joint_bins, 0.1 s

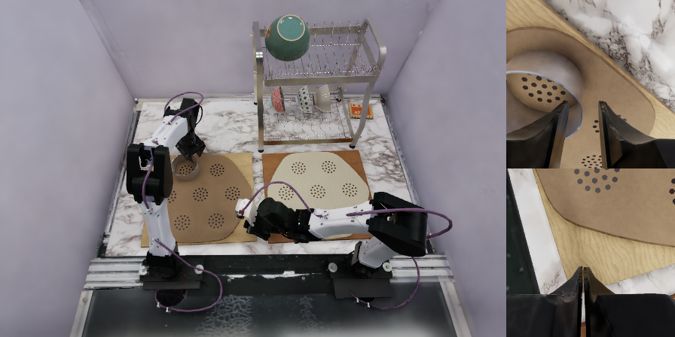R joints 69 89 36 15 -5 -4, 120 53 56, 19 75 -63, 97 -25 0, 0. L joints -7 118 93 -53 -11 -48, 414 263 66, 21 17 -96, 66 -75 1, 34. Camera -165 40 972, 50 0 -87, -1 -100 0

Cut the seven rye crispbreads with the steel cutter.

128 128 128 128 128 128 0 129 129 129 129 129 127 102
